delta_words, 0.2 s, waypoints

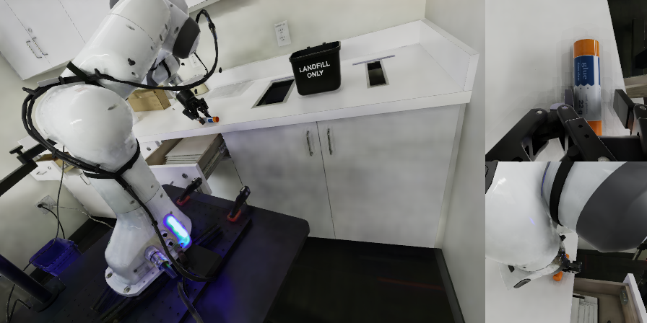R -292 355 1026, 41 87 -26, -49 -4 -87, 46. Camera 374, -16 51 84, 95 30 0

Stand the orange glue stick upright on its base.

R left 1 down 3 away 7 tipaway 1 tipright 1 close 40
